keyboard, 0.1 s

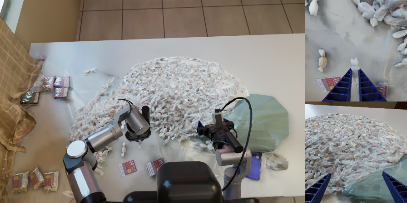R 266 1104 426, -14 58 80, 98 -1 18, 103. L -84 1224 359, 0 100 1, 98 0 20, 15. Camera 1291, -1 90 43, 100 1 0

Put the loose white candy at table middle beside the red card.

L> a17 f11 s11 e7 x15
